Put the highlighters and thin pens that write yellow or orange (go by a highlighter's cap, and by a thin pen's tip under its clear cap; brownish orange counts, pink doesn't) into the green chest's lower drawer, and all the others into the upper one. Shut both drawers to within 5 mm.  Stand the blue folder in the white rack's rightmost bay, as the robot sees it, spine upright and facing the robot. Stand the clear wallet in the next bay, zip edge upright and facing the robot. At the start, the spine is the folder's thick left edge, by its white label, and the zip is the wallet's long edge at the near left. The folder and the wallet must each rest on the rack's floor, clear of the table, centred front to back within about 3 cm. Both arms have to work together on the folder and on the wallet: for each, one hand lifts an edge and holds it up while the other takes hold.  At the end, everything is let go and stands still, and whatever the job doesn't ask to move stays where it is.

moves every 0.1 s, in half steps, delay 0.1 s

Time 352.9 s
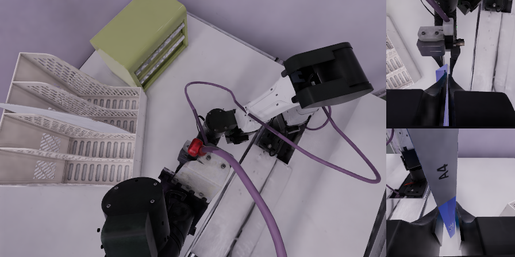C575 R496639242456494410410499544016 L503602250531573560587503451002

R492482496
R492482496 L504502502
R492482496 L504502502
R492482496 L504502502
R492482496 L504502502
R492484496 L504502502499502498514
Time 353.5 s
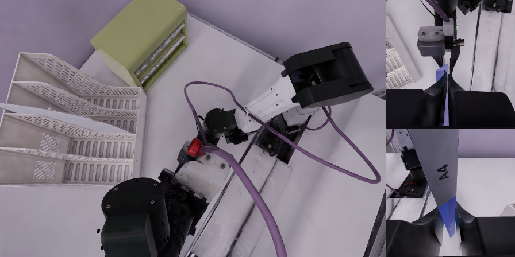C575 R496639241456494410410499544016 L503602250531574560588503452002

R493484497 L504502502499502498507
R494484499496500505490 L505500504501502497505
R498490501497500507490 L505494504
R498488504498502508490 L507494503
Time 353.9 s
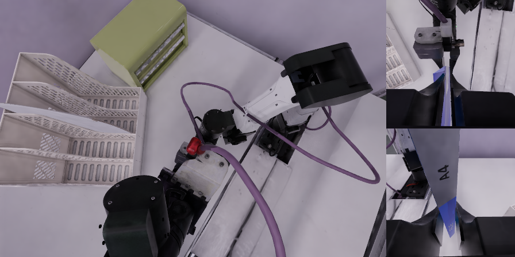C575 R496638240458494410409501542016 L502604250530575559588502452007

R496488505498504508490 L507492503
R494486506498504508490 L508490504505504497500
R496484505498504508490 L507480503505504497500
R496484505498504508490 L506472501505504497500
R494482506498504508490 L503442498505502497500
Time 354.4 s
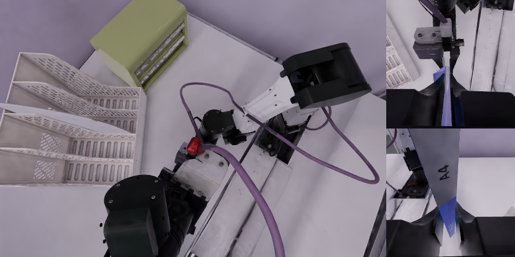C575 R496639240458495409409502542016 L502604250530575559588502452007

R494476506497504509490 L501412494506502498500
R496466508498504508490 L512398489513504501500
R498458511500504510490 L525404480517504503500
R499456520500506510490 L553442471518504509505
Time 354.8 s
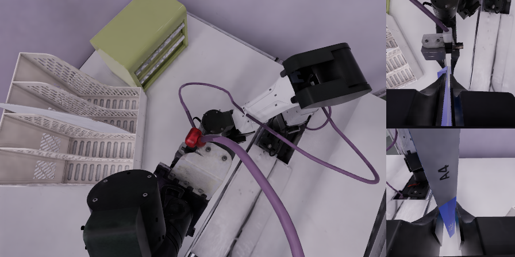C575 R495638240458495409409503541016 L503595251530575559587503452007

R501454526500506510490 L573466475523502516505
R506458552501506509490 L567480481530498519508
R510464573502506503490 L549476491541492521505
R518462601506506501490 L516464509539486512500
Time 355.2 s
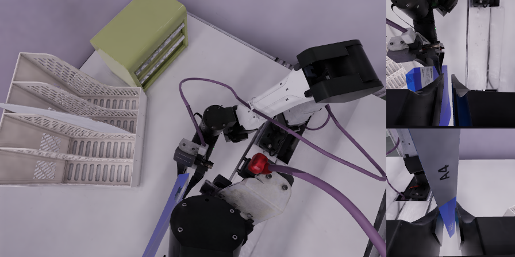C575 R496634243457495410410503542016 L516595244530576558582511443013

R528464614508504497490 L498460523535484505500
R541472610507502493490 L491460530537476497500
R548480600509500489490 L496472527539472493500
R554486584508504490490 L498472518544464487500
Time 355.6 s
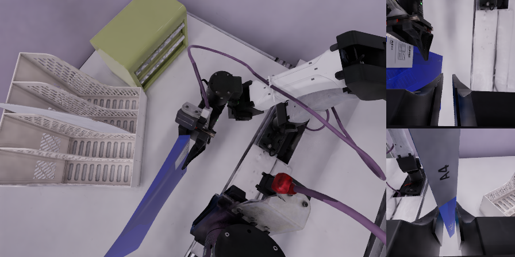C575 R496626261451497413413503549016 L518597244523573565582521447015

R558486575506512491490 L493458519551458480500
R559482566505522497490 L484448526555452475500
R560488561506528498490 L478448532555448470500
R561496555504534495490 L472448533555448470500
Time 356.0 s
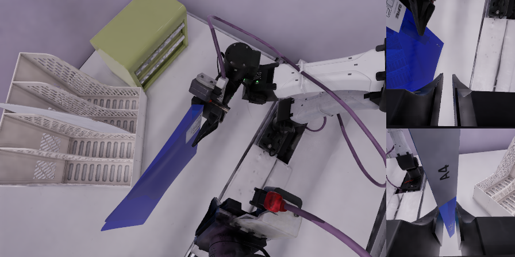C575 R503619273443499418418503557016 L517601242514564576590524463015

R560508553503536491490 L469450533554448469500
R556514551501540487490 L464448532554448469500
R550516556500542486490 L462446530555448467500
R540518560499544484490 L460446530555448467500
